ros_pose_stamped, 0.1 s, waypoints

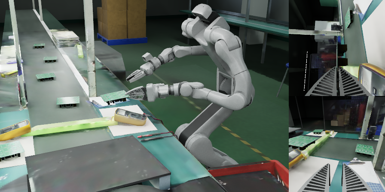R 347 -317 166, 91 19 -38, 20 -98 0, 30. L 447 -63 161, 92 -38 -12, -11 5 -99, 3. Camera 997 1676 819, -33 -88 -34, -94 35 0
right_pose: {position: {x: 0.3467, y: -0.3173, z: 0.1661}, orientation: {x: -0.826, y: -0.084, z: -0.554, w: 0.059}}
right_gripper: {position: 0.0300}
left_pose: {position: {x: 0.4466, y: -0.0627, z: 0.1608}, orientation: {x: -0.414, y: 0.624, z: -0.551, w: 0.369}}
left_gripper: {position: 0.0025}

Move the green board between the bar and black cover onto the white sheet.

right_pose: {position: {x: 0.3469, y: -0.3178, z: 0.1661}, orientation: {x: -0.826, y: -0.083, z: -0.554, w: 0.059}}
right_gripper: {position: 0.0301}
left_pose: {position: {x: 0.4261, y: -0.0889, z: 0.1590}, orientation: {x: -0.427, y: 0.617, z: -0.542, w: 0.378}}
left_gripper: {position: 0.0000}
